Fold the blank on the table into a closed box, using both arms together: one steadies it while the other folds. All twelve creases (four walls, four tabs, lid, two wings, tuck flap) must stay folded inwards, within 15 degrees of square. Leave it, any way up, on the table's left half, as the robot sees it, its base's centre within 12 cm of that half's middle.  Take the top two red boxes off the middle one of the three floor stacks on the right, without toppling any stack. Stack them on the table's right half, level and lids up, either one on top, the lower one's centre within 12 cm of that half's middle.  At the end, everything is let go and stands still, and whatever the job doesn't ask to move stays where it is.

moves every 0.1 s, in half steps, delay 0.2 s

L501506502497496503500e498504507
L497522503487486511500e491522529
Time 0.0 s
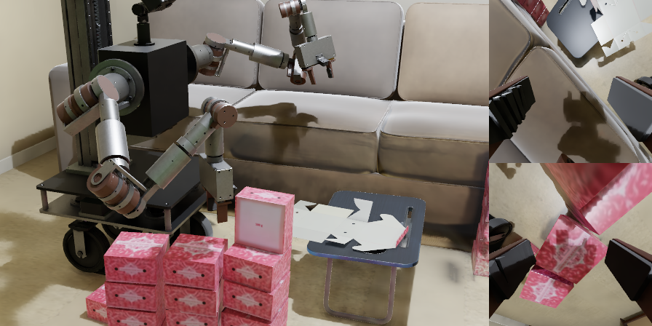C520 R483665605504600501537500407072e433638567 L576615802527596493414521454072e559604859

L498536511475474520500e483538553
L499544522465462525500e471548578
L500542530458448530500e457548598
L504530535455440533500e445542609
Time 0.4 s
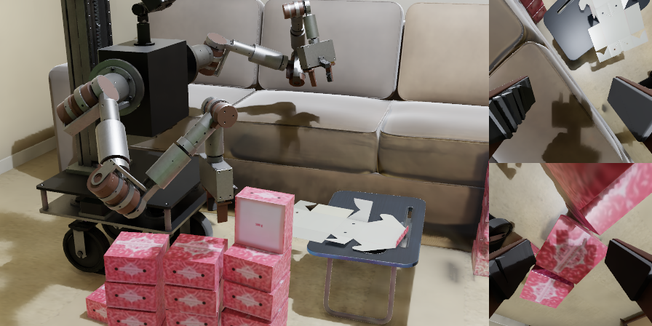C520 R483665605504600501537500407072e433638567 L577621804519596480423502437072e555609869

L509510537453436529500e436526612
L512490540454434527500e428508613
L515468541456434526500e424488608
L513444529457440522500e429470591
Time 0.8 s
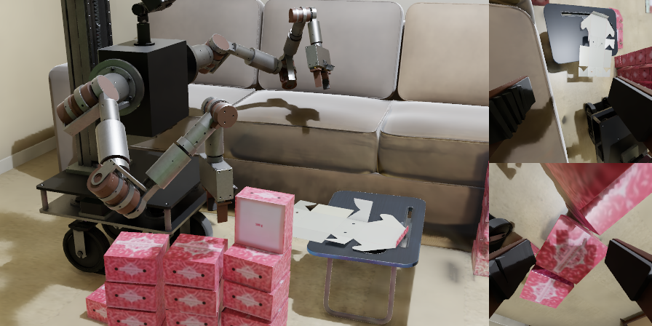C520 R483665605504600501537500407072e433638567 L579623812514587453464460416072e543613891

L511432519462448518500e436456576
L507428508467458516500e447446559
L500430494471468513500e458446543
L496440484477476508500e470452528
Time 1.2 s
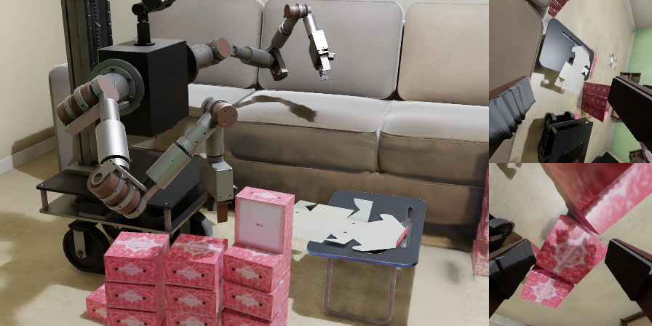C520 R483665605504600501537500407072e433638567 L581608816525572436504433426072e530607908

L493456481484484508500e483462517
L493474486489492506500e490476508
L496492495e497492503
hold
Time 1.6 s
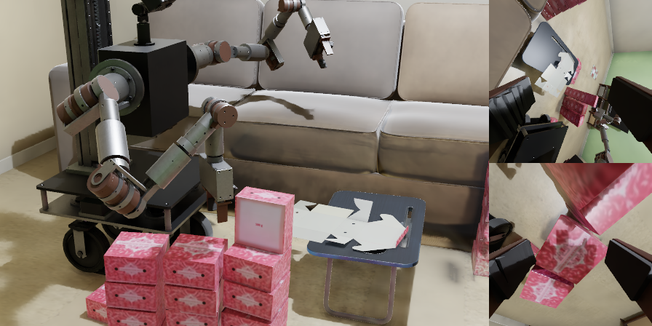C520 R483665605504600501537500407072e433638567 L580598813531565430517424437072e525599913

L497500497
L497500497
L497502497
hold
hold
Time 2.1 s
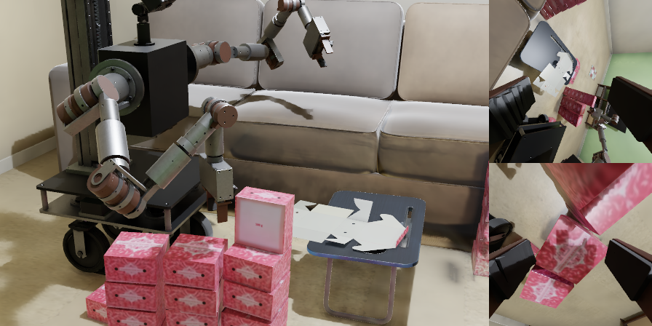C520 R483665605504600501537500407072e433638567 L580598813531565430517424437072e524598914

hold
L503502503504500499500e498492501
L510512511512498498500e497480503
L520528525522496496500e495464504
L528538537531496493500e494450502
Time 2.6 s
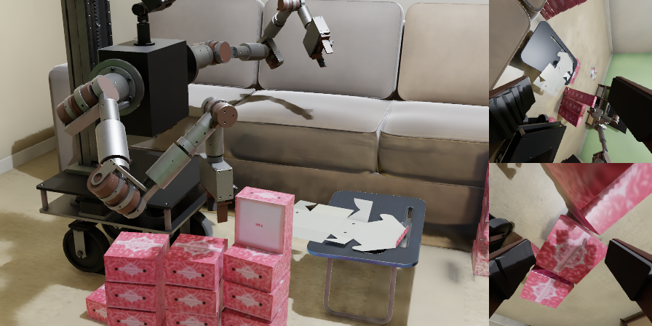C520 R483665605504600501537500407072e433638567 L581599813531567432518426435072e524595914

L535546545542496491500e497432497
L540548552552496490500e502416487
L543556555562500489500e511406471
L544548552568506488500e520400455
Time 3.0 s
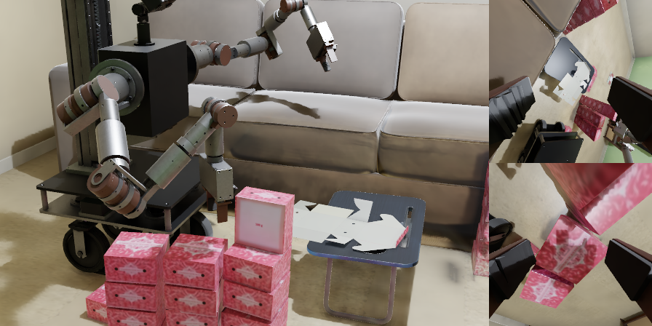C520 R483665605504600501537500407072e433638567 L588608823538582457516448416072e524581911

L545540543574512488500e531398432
L545538526577518489500e544406408
L546538503581526488500e554418385
L544538474583534489500e565434360
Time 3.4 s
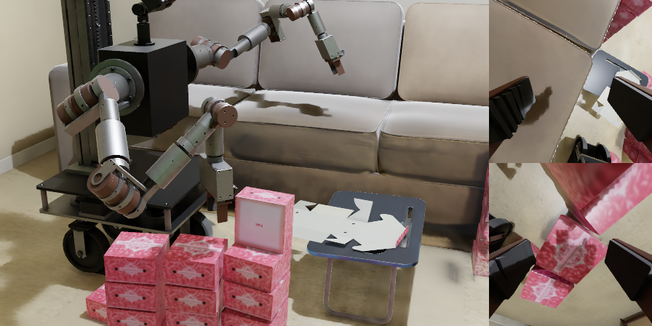C520 R483665605504600501537500407072e433638567 L599616833545589502505499400072e530562897

L537550444581540494500e569462342
L528566413578548498500e570492326
L511588383575556501500e565524313
L489610357569560503500e557556308
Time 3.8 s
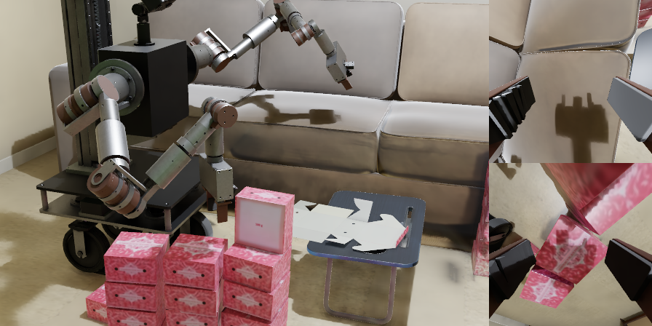C520 R483665605504600501537500407072e433638567 L608626822557573538479557421072e543554865

L464628339563564503500e542582309
L433652331556568508500e524608317
L401664331547566513500e503624331
L370666338539564514500e483634347
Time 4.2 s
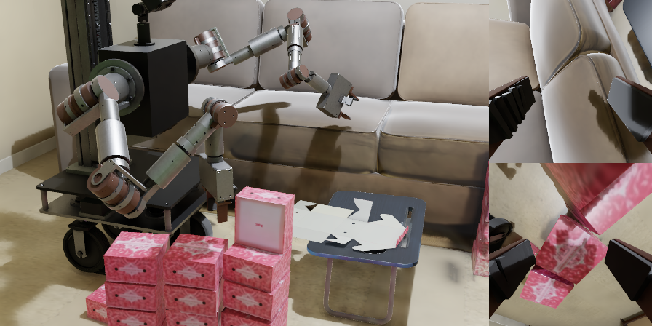C520 R483665605504600501537500407072e433638567 L602651789575555537452583473072e551568827

L347658353531562515500e467634365
L331652372525558517500e453630385
L324630389516552515500e442620404
L325610410512546517500e438606422
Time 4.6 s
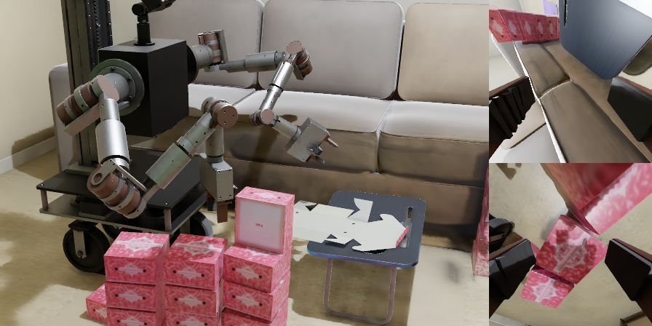C520 R483665605504600501537500407072e433638567 L572684756582556514442579520072e547594798

L343584429509538514500e440586441
L367564448504528511500e448570455
L400542464503520509500e459548470
L445522482502512506500e478526485
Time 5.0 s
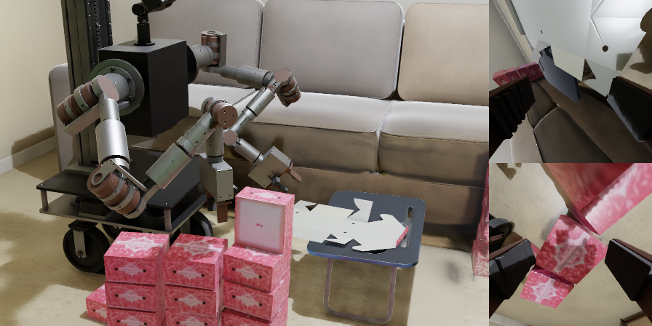C520 R483665605504600501537500407072e433638567 L539703740577564494444572541072e536612783

L478508493e492508496
L496502499
hold
hold
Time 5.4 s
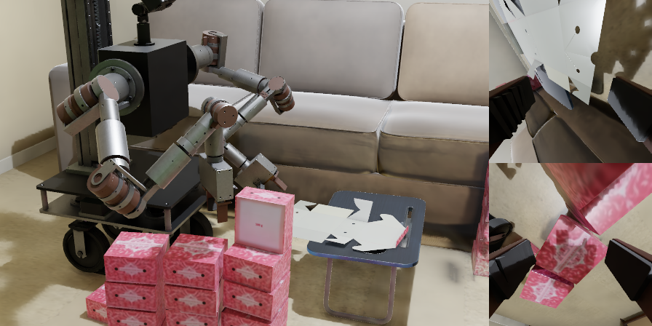C520 R483665605504600501537500407072e433638567 L532706737575566491444570545072e532617780

hold
L504512499500498500490
L507522495500494500490
L507524495499494498500
L507526495497494499500
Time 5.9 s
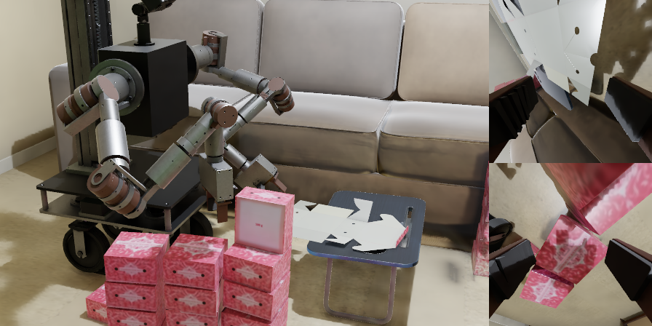C520 R483665605504600501537500407072e433638567 L533707736575565492443570543064e531619780

L507526495497494499500e493534509
L507526495499494498500e493536509
L505528496500492500500
L507524495498494501500
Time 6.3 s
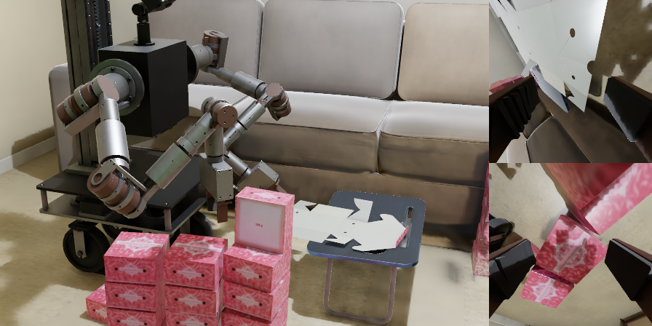C520 R483665605504600501537500407072e433638567 L534713735576564495443572540063e529624780

L509524497498496501500
L516522498
L519520500499498498500e498524513
L516520498e497528514
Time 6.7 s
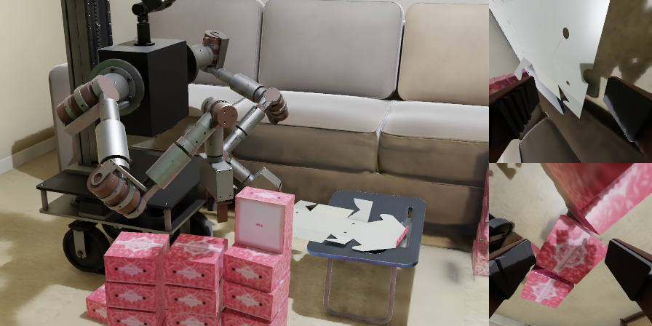C520 R483665605504600501537500407072e433638567 L536718734576565497441572537063e528629781

L511518500500496500500
L515516499
L519518500
L520516501
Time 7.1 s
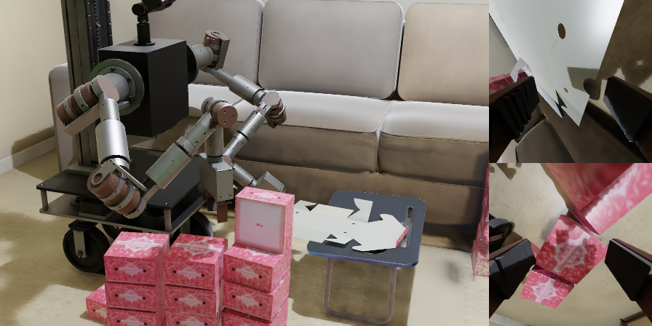C520 R483665605504600501537500407072e433638567 L540722733577564497441572536063e527632783

L518514502
L509508501502500499475
L502502499500500500476e501510508
L500500500500500500493e503508509
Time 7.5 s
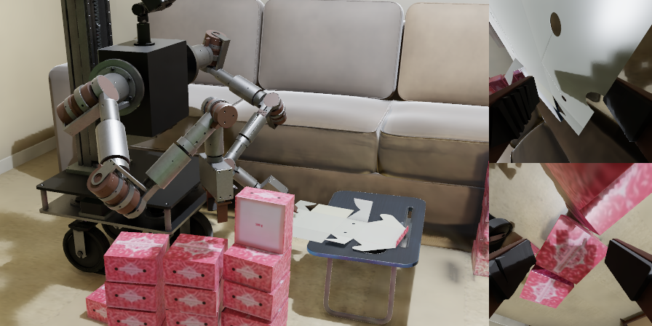C520 R483665605504600501537500407072e433638567 L543725734577564498441572536046e527633784

hold
hold
hold
L498496501500500500490
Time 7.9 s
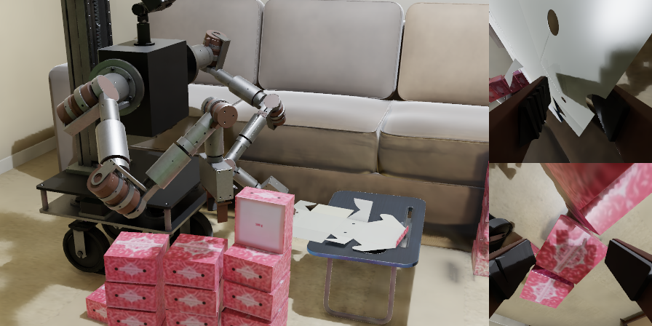C520 R483665605504600501537500407072e433638567 L543725733577564497441572536040e528634784

L495492504500500500490
L495492504500500500488
L496490501500500500490
L498476501500500500488
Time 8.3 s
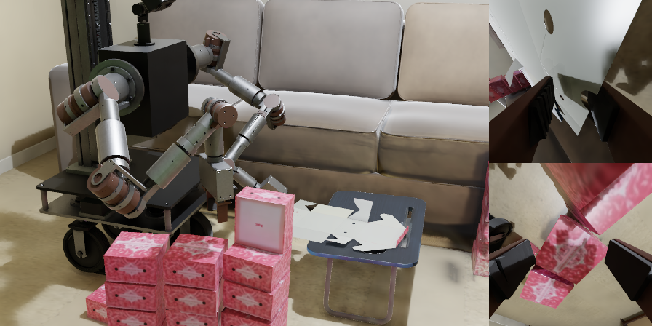C520 R483665605504600501537500407072e433638567 L542724734577564497441572537026e528634784

L500464500500500500490
L505460496500500500491e517486511
L511460494500500500494e517486511
L514466493498500501489
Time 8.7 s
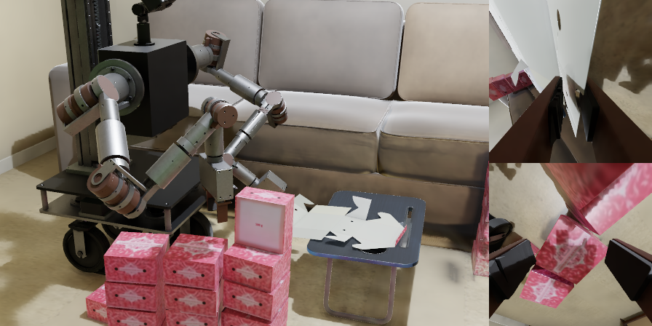C520 R483665605504600501537500407072e433638567 L542718734577564498441572537011e530631785

L517468489500500500490
L511482494
L504496499
hold
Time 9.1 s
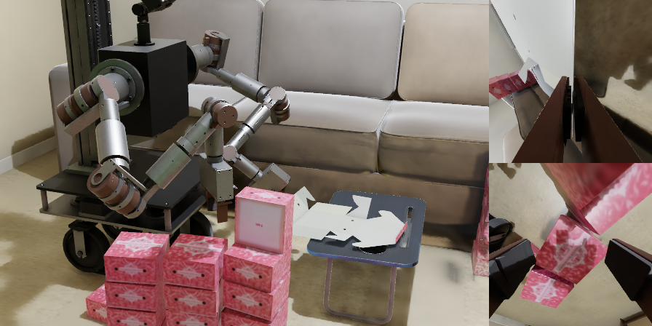C520 R483665605504600501537500407072e433638567 L545712732577564497441572537003e532628786

hold
hold
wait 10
R500474506 L516470490485506493498
R498448513 L529442481472512487498
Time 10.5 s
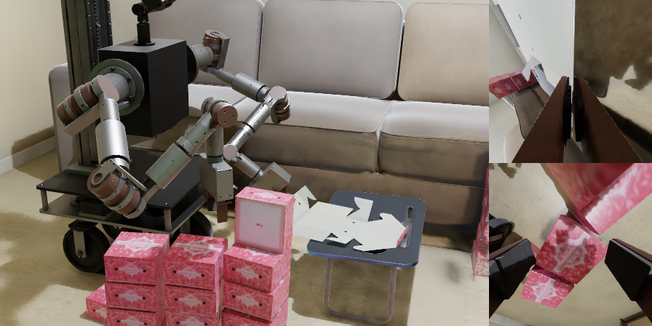C520 R483665605504600501537500407072e435637567 L545712732577564497441572537003e534627787

R501438515e529448492 L536434481471512485498
R502438516e524438485 L537432478469512484498
R500438513 L536436481469512484498
R503440514499502498500 L536438483471512485498
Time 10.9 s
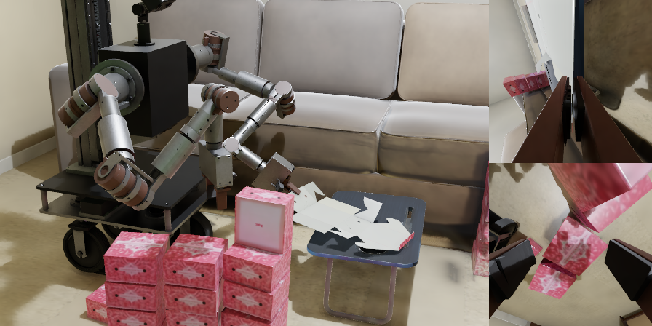C520 R483653608503600501536500407072e440630567 L551698728582553477452585524003e539623792

R509448520503510497500e523454498 L532444482474512486498
R513454523507516495500e514450493 L528450484476510487498
R519460523509524495500 L525460487479508488498
R525468529510530492500 L522468490481508490498
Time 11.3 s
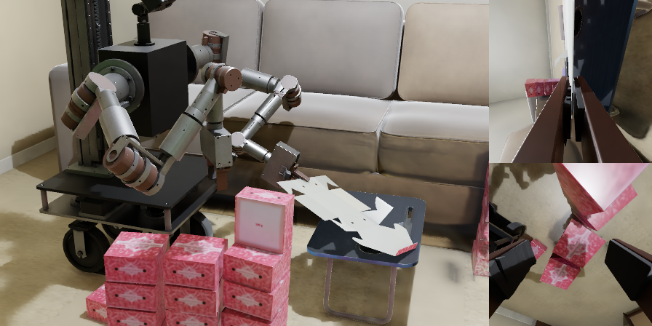C520 R484642612505600503529501404072e446622568 L558686724584537460464593509003e545619798

R526472531510532492500e510468499 L522472490482508492498
R526472531510534492500e503460490 L522472490482506492498
R525470527510534492500 L520472491484506491498
R525470529510532492500 L519472489484506491498
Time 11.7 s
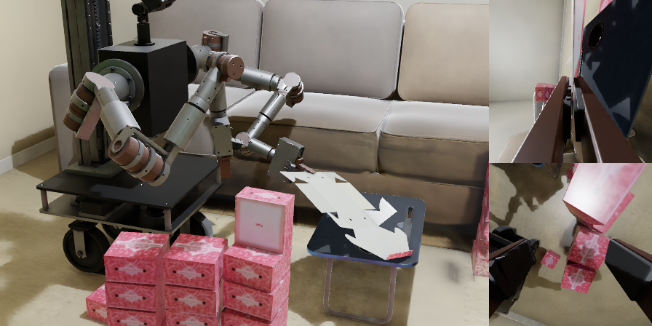C520 R489636618512599509504508400072e449616568 L562679721584524451471596498003e547618802

R526472531511532494500e506468500 L522470490482506492498
R526472531513534493500e502462493 L520472491482508492498
R525472527510534492500 L520472491484508491498
R527472529510532492500 L519472489482506492498
